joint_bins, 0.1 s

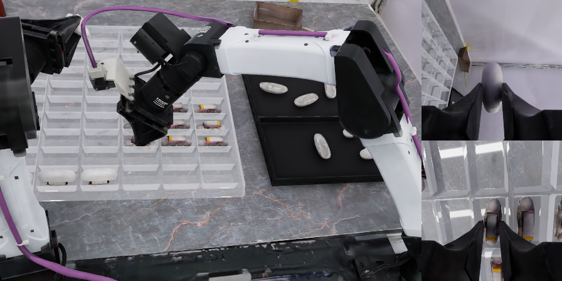R joints 53 135 110 -37 -20 -27, 284 153 33, -2 56 -83, 100 -6 -7, 20. L joints 11 93 27 65 29 -90, 408 270 181, 95 -30 -3, 3 1 100, 22. Camera -266 190 713, 61 -20 -77, -12 -98 16

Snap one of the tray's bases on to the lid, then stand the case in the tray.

128 128 128 128 128 128 47 128 128 128 128 128 128 0
